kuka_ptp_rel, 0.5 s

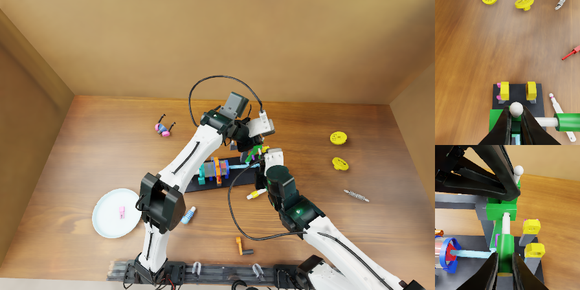R joints 32 66 41 -6 20 11, 333 -107 202, 86 14 -50, 16 -99 0, 14. L joints -29 121 116 -52 34 43, 405 -95 222, 12 -72 -69, -99 -15 -1, 9. Camera 12 40 895, 49 1 -87, 3 -100 0

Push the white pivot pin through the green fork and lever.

R: PTP_REL {A1 -0.43, A2 0.98, A3 0.52, A4 0.53, A5 -0.36, A6 -0.24}
R: GRIP(0.0)
L: PTP_REL {A1 0.16, A2 -0.09, A3 0.01, A4 0.05, A5 -0.06, A6 0.13}
L: GRIP(0.0)
